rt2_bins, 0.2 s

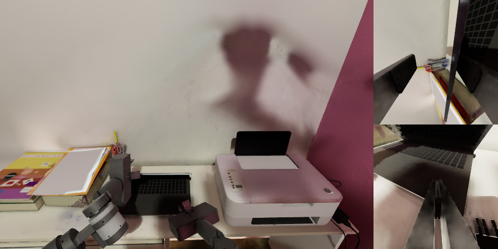R 648 22 30, 77 41 -49, 47 -88 0, 0. L 716 227 178, 92 4 -40, -39 -2 -92, 60. Base. Camera 142 0 656, 90 0 -43, 0 -100 1

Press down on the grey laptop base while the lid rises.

0 128 128 128 128 128 128 255 151 127 149 128 122 128 81 128 128 128
